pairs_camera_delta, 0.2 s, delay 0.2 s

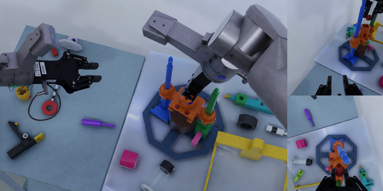R 92 -16 920, -21 25 94, 55 -77 33, 16. L -109 -51 999, 88 -2 47, 23 89 -40, 24. Camera 1031, 0 -41 -91

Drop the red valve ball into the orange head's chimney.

R: position x=+2 y=+3 z=+10 rotation rx=-0.5 ry=+0.2 rz=+0.0 grip=-16 | L: position x=+1 y=+1 z=-1 rotation rx=+0.1 ry=+0.1 rz=+0.0 grip=+1
